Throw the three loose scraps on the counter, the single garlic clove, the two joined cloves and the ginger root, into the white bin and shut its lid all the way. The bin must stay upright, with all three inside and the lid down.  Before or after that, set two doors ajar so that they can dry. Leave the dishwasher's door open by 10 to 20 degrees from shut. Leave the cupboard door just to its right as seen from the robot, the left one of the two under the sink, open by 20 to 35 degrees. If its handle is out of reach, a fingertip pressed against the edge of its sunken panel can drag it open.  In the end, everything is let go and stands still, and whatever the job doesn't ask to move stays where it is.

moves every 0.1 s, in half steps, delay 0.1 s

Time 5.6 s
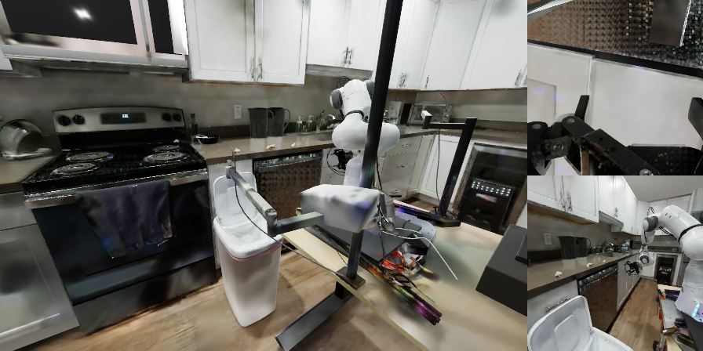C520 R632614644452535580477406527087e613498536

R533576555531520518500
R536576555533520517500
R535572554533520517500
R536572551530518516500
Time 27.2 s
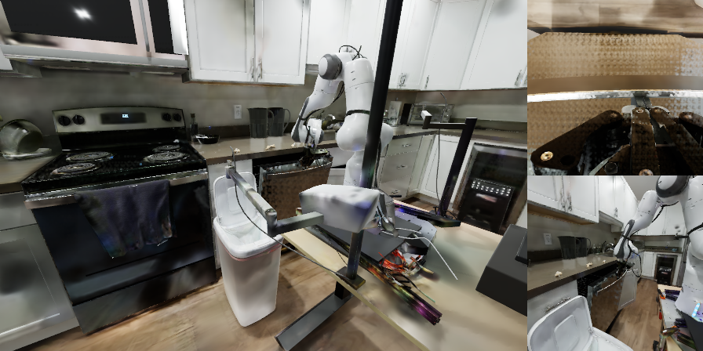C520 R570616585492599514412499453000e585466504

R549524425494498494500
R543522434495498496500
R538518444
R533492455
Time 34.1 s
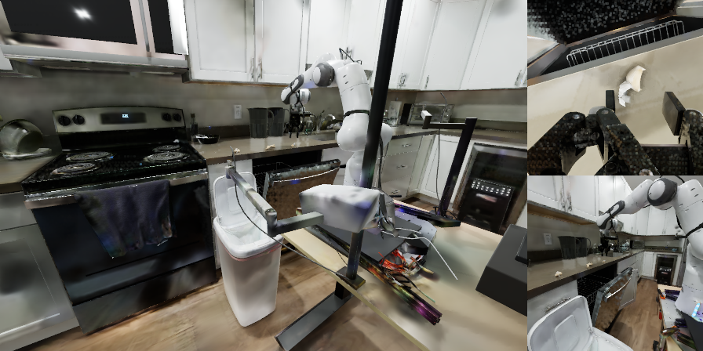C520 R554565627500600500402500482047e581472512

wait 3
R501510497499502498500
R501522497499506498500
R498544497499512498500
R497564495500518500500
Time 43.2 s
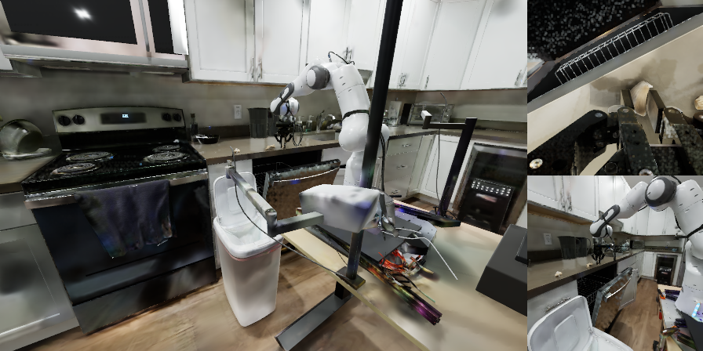C520 R534580619500600501400500502020e574474511

R512404485
R515398486
R516422492
R517448496
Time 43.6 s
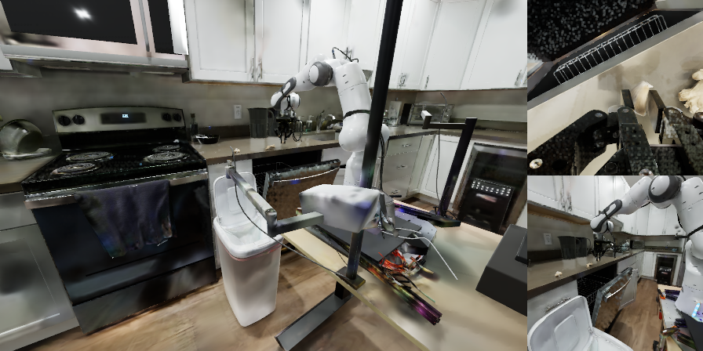C520 R533570616498600501400498502020e575471508

R517470501
R517482503498502494490
R517482503498502494490
R516482506
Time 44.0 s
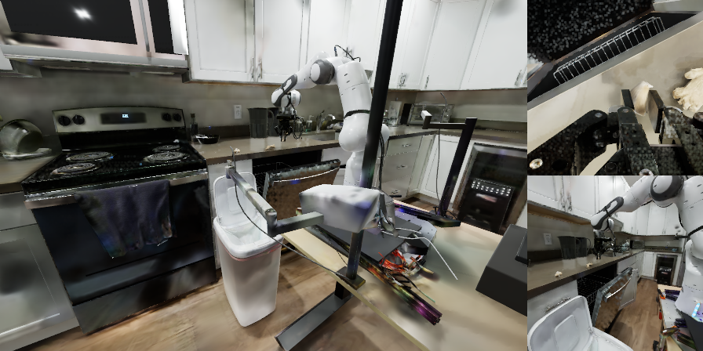C520 R534569616498600500400498502020e576470507

R513482508
R505486508
R501492504
R497498502
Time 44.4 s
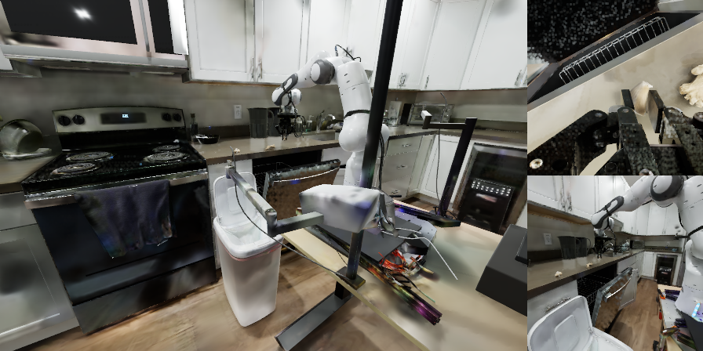C520 R536566616500600500400500502020e576470507

R496502501
R498504501
R501504502
R501504502
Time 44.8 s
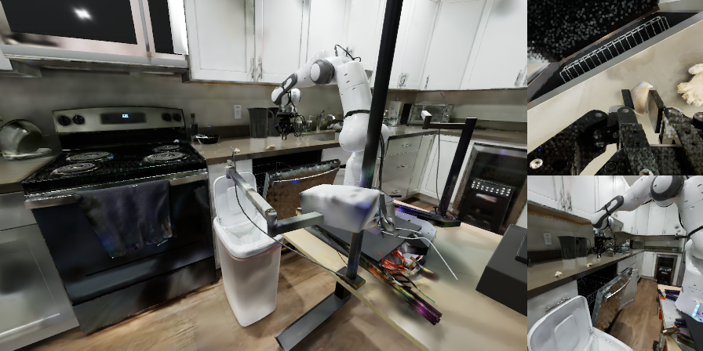C520 R535566616500600500400500503020e576470507

R501504502
R499504503
R498504501
R498504501
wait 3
R491502489
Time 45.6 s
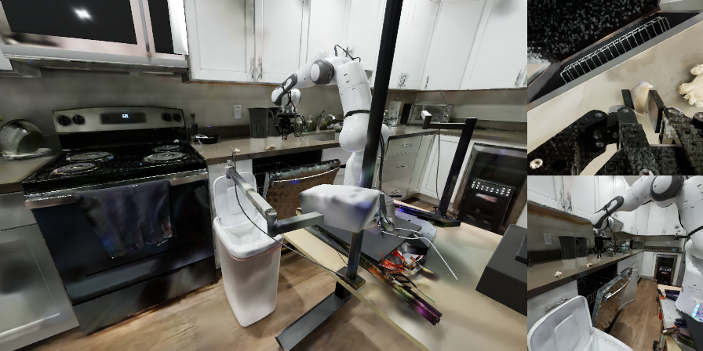C520 R536566616501600500400501503020e576470507

R485502477
R471506452
R463510429500502500490
R461510418
R458506410503504501490
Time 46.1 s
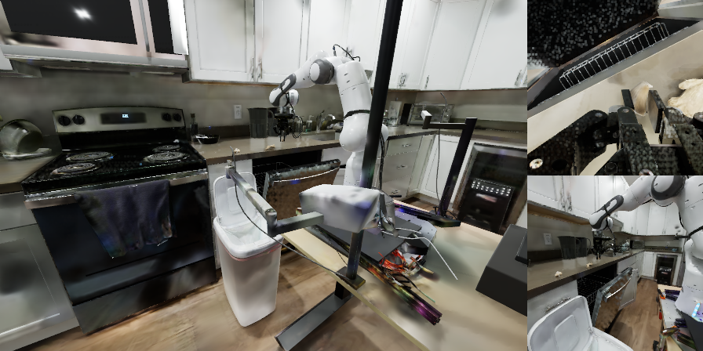C520 R530569610502600498400502503020e575469505

R459504405504504502490
R459504400502506503490
R471500423502504503490
R471502423503504505490
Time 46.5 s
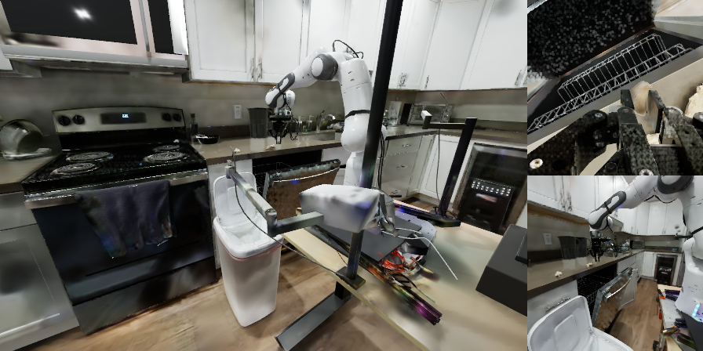C520 R524570599503600497400503504020e575466500

R470502421505504504490
R464506411505504504490
R471502426
R469502423
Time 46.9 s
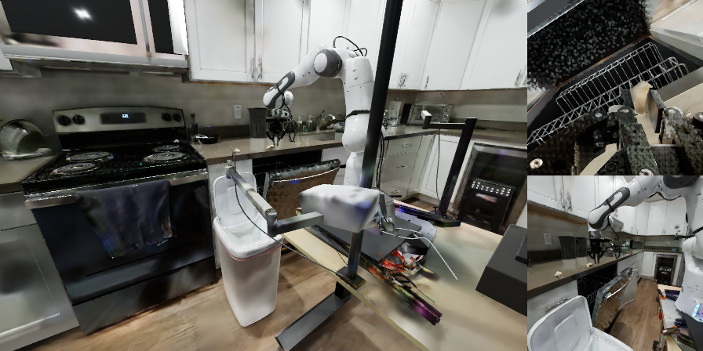C520 R518572588503600497400503506020e576464495

R469502420502504503490
R465504413502504503490
R471502430504504502490
R470502429505502504490
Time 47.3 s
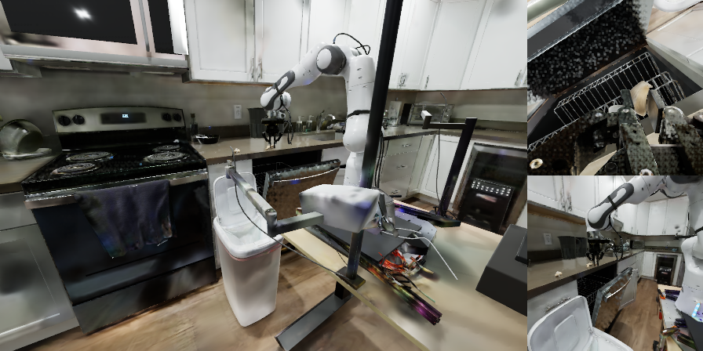C520 R512573578504600496400504508020e576462491

R467502424505504504490
R463504414503504505490
R471502430503504505490
R472502428505502504490
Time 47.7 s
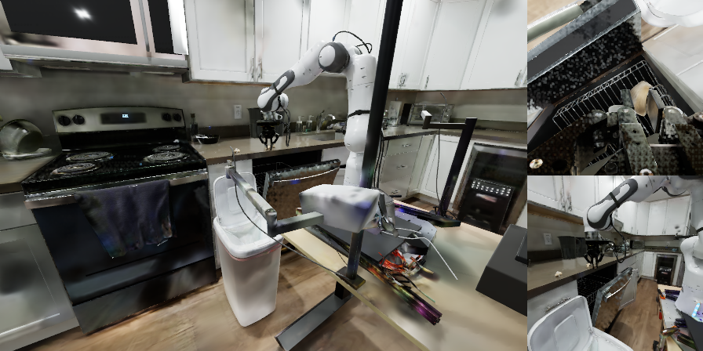C520 R507575569504600495401505509020e576461488

R471502426505504504490
R464504416505504504490
R472502432503504505490
R470502429503502505490
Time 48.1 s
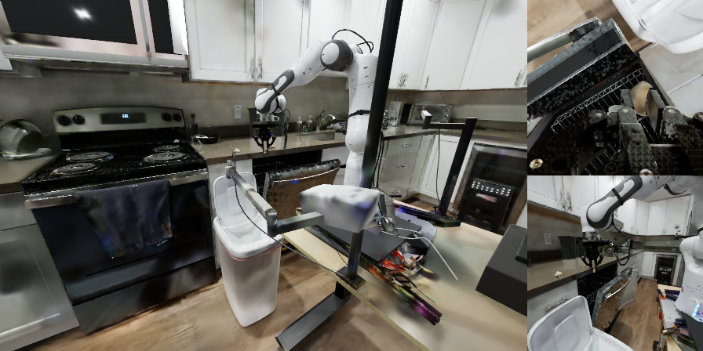C520 R501577557505600495401505510020e576460485

R469502427503504505490
R465506418502504503490
R473502434503504505490
R472508432503504505490
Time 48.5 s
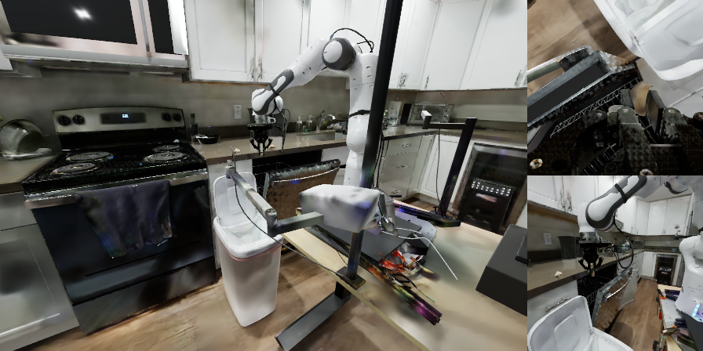C520 R496578548505600494401506512020e576460483

R471512430503504505490
R471516426502504503490
R466524419502504503490
R465532418502506503490
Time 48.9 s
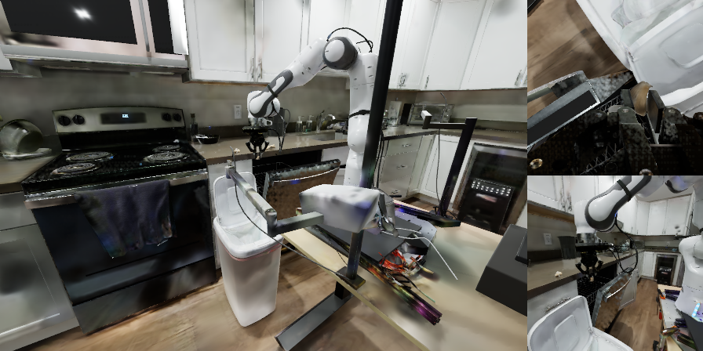C520 R491581537506600494401506513020e575460481

R469536427503506505490
R471548430502506503490
R473558434501506504490
R476556442501504504490
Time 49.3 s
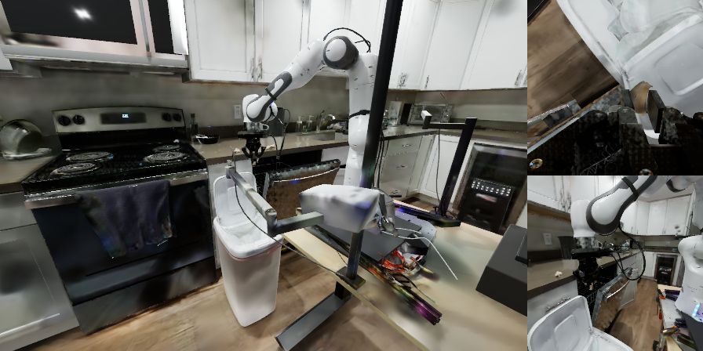C520 R487586527506600494401506515020e573460480

R478564445501504504490
R478570445501506504490
R479568449501506504490
R483576452499506503490
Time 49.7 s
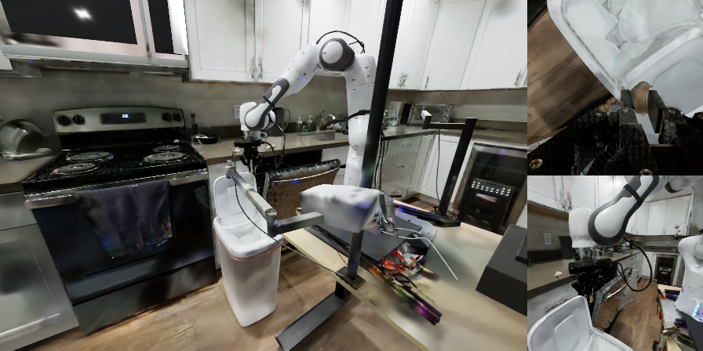C520 R484596518506600494402507517020e567463480

R484580453498506504490
R486582457498506504490
R490588459499508506490
R491590461499508506490
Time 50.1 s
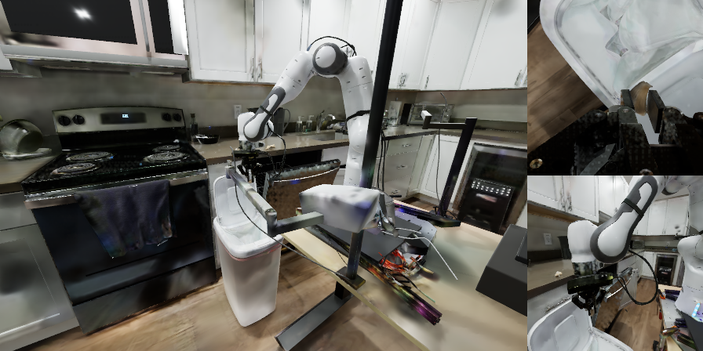C520 R482607513507600494402508518020e562466481

R494594461498508504490e456536524
R495568470498506504490e469528522
R494568473498506504490
R494570476499506506490
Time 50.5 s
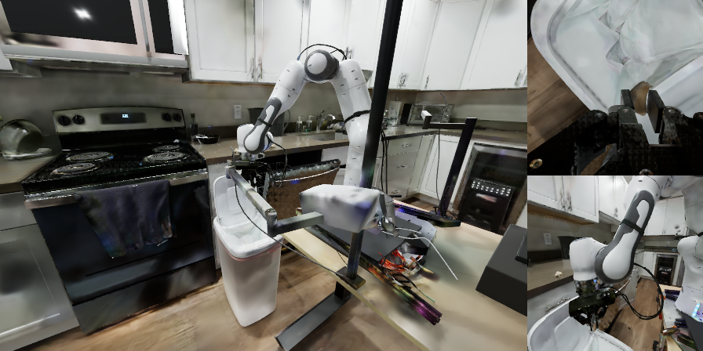C520 R482621507507599492402509520020e554472484

R493580474499506506490
R493564478499504506490
R493566478
R490562480501504504490
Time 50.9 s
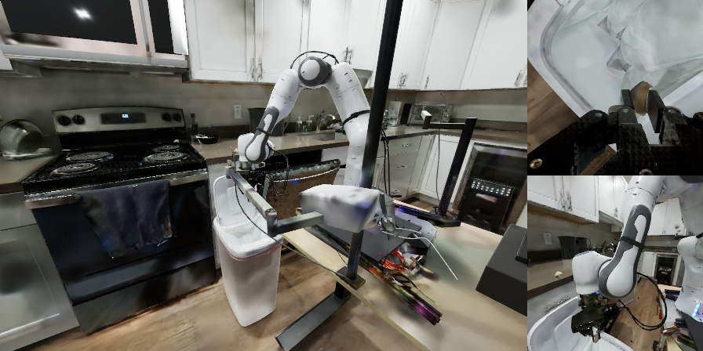C520 R483632504507599491403509522020e548477486

R487558480501504504490
R486554478501504504490
R485548481
R487532487
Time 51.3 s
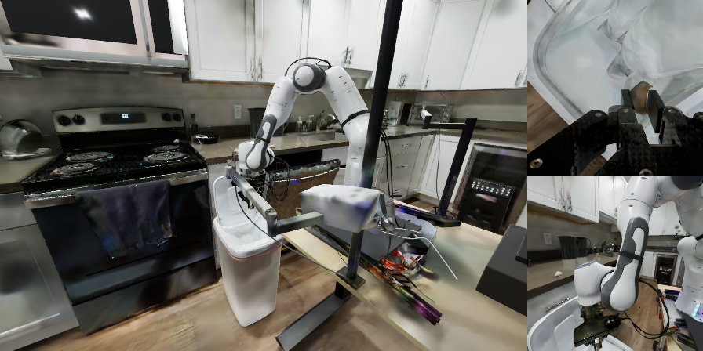C520 R483640501507599491403509523020e544482487

R487524492501504504490
R488518493
R488516493
R488518493
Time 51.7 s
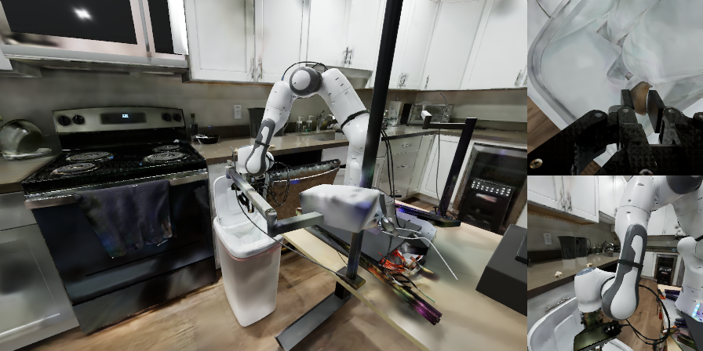C520 R483644500507599491403509523020e542485488

R489518490
R489518490
R490516492
R490510495501504504530
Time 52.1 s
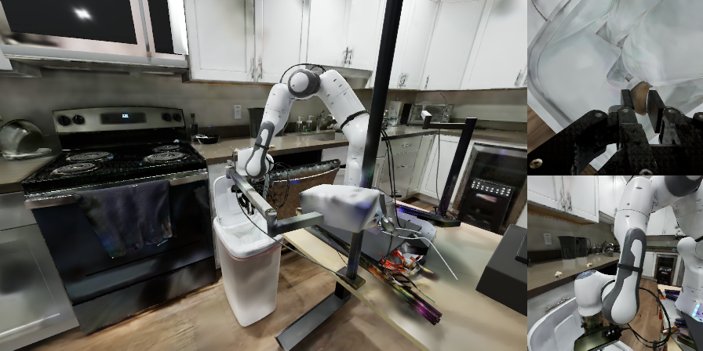C520 R483647499507599491403509524020e540487488

R491504497501504504530
R492500498501502504530
R492498498501502504520
R492498498501502504511
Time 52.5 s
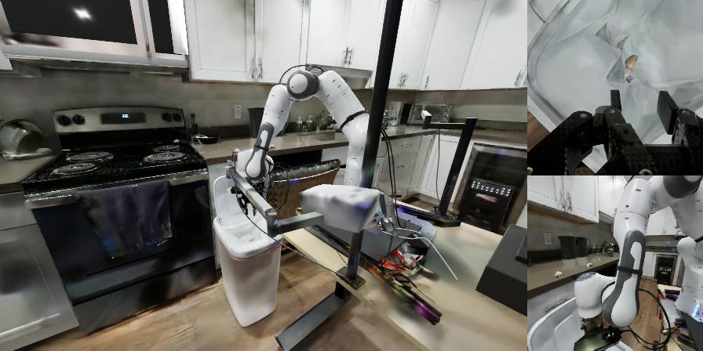C520 R482648499507599491403509524043e539487488

R492498498
R493498497
R497498495
R499500496
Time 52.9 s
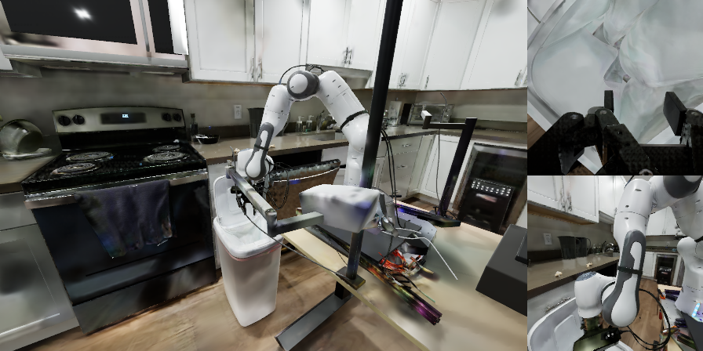C520 R481648499506599491403508525049e539487488

hold
hold
R504500499
R504498499
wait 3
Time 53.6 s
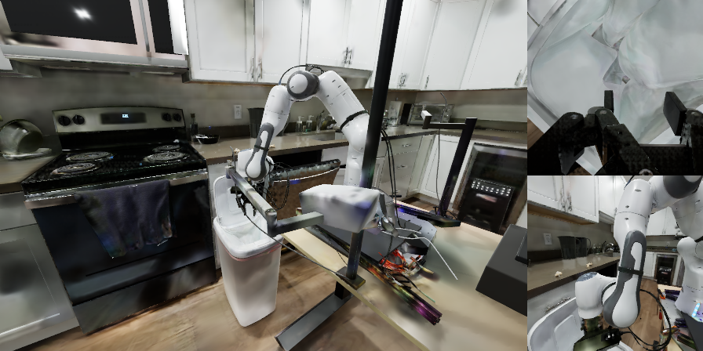C520 R481648499505599491403507525049e539487488

hold
hold
hold
hold
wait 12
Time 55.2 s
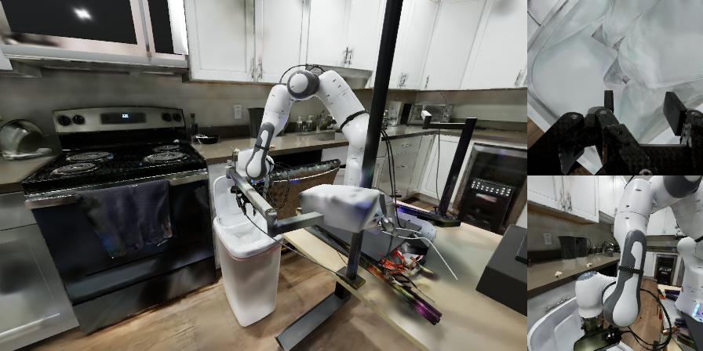C520 R481647499505599491403507525049e540487488

hold
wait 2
R499486506
R497472509
R493432519500496500500
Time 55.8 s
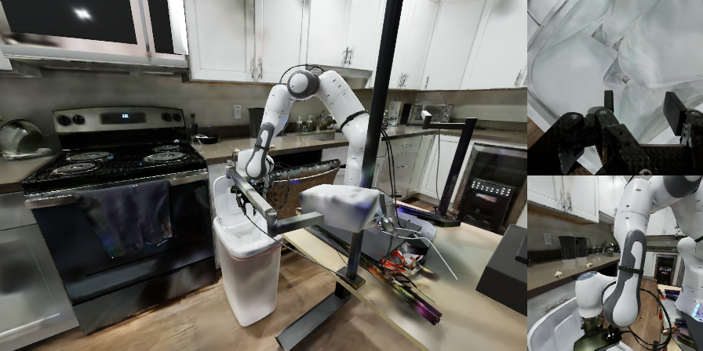C520 R481647499505599491403507525049e540486488

R491398527502494499500
R492366532502492499500
R494346535501490497500
R497338533501488497500
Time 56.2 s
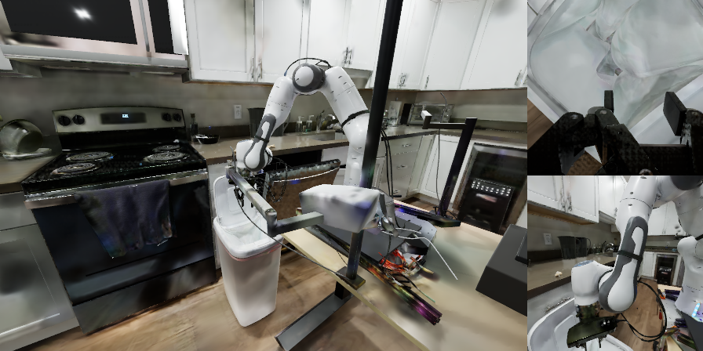C520 R477632504503600493403505524049e547478486

R499338532499488498500
R497346535499488498500
R496354538499488498500
R490364547499488498500
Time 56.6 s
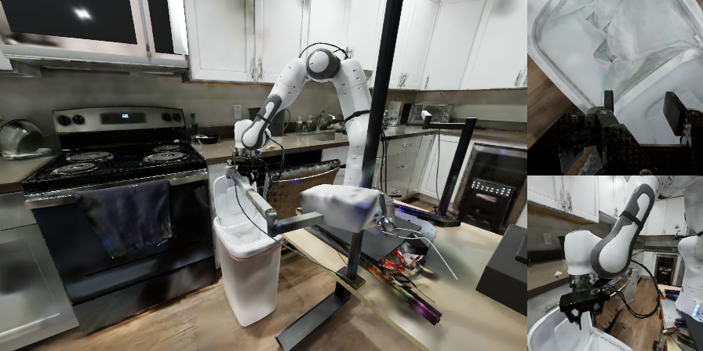C520 R476608511503600495402504519049e559468483

R481374555500488500500
R474386567500488500500
R471396576500486500500
R467408588499486498500
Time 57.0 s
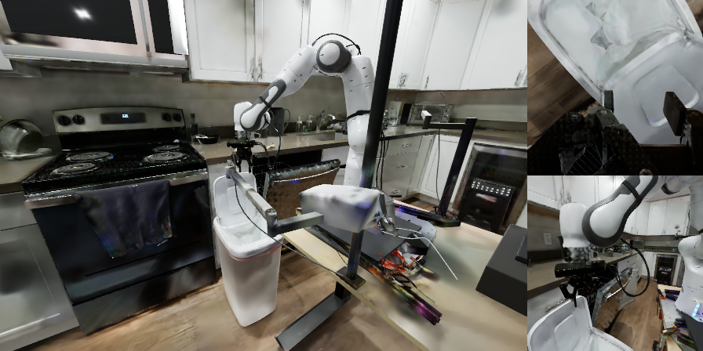C520 R474589520502600496401502515049e566463481

R462418599499486498500
R463434601499486498500
R461450597499488498500
R458468589499488498500
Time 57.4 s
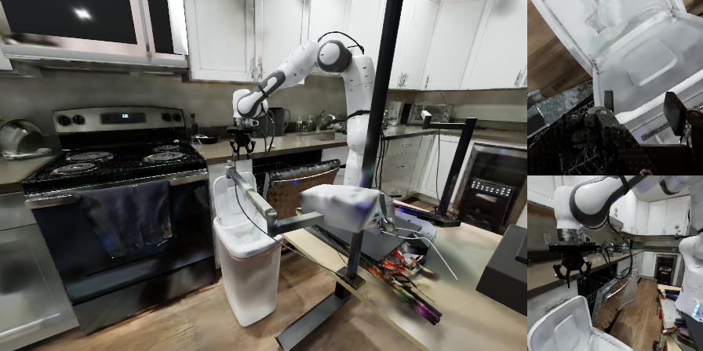C520 R471577532501600498401501511049e568463483

R455482589498488497500
R455488592498488497500
R452490595498488497500
R460498574498490497500
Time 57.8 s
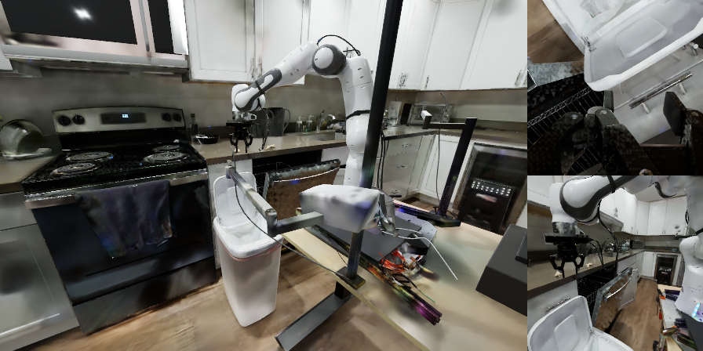C520 R467571547500600499400500507049e564466488

R460498574498490497500
R459496577498488497500
R457492588499488498500
R463496572497490499500
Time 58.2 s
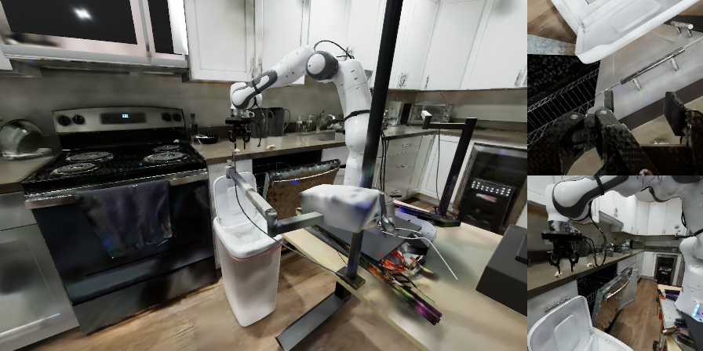C520 R464569556500600500400500505049e561470492

R462498573497490499500
R462500570498490497500
R460500567498490497500
R464502562498490497500
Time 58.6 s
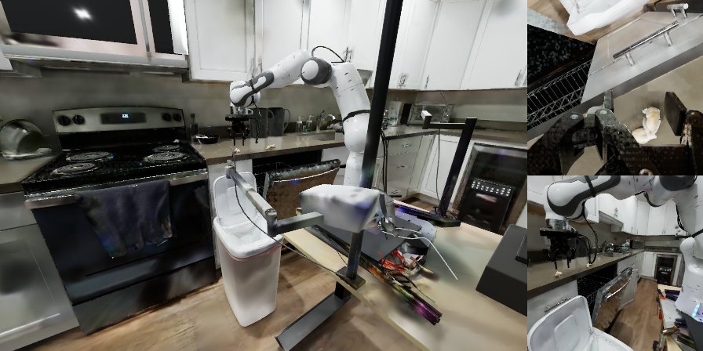C520 R461566568500600501400500502049e557475498

R466506553496490498500
R471510536496492498500
R474510529496492498500
R475510524498492497500
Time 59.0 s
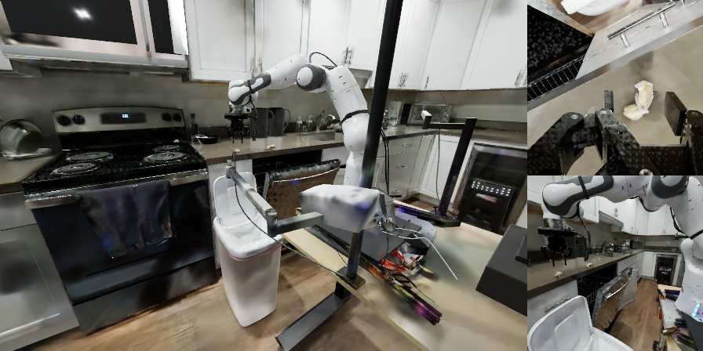C520 R459565574500600501400500501049e555479501

R478510521499492498500
R478510521499492498500
R483512521498492497500
R483512521498494497500
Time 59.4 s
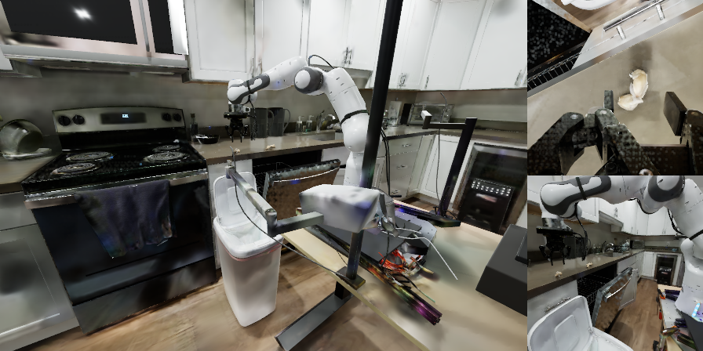C520 R458564577499600501400499500049e553482503

R483512521498494497500
R484514515496494498500
R487516509496494498500
R488516503496494498500
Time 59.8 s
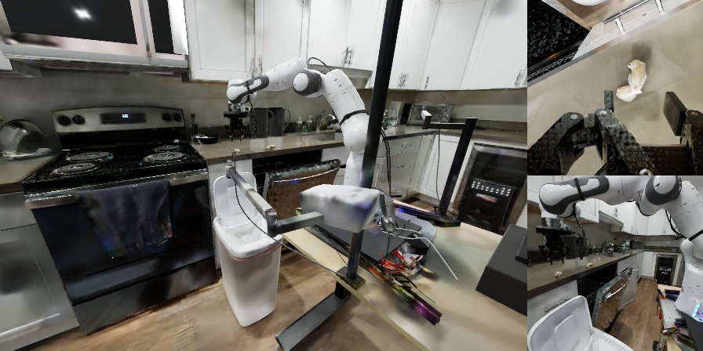C520 R457563580499600501400499500049e552484504

R487516499496494498500
R486516497496494498500
R488516496496494498500
R486514497497494499500
